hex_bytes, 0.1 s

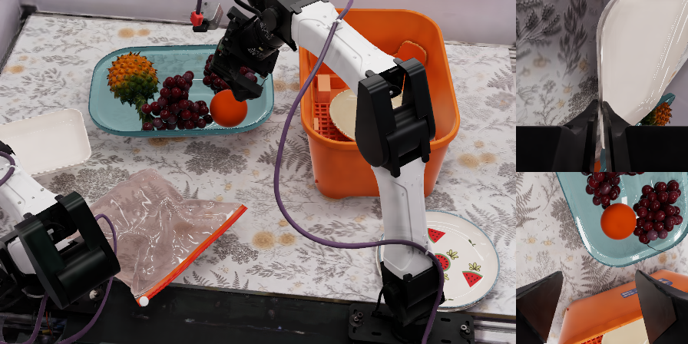R -28 931 1062, -53 78 34, 28 -22 94, 80. L -432 1065 935, -22 79 58, -26 -62 74, 3. Camera 1145, 0 74 67, 100 0 0

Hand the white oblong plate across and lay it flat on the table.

7F982A83E8017D28700958017C88457F9804806FFF
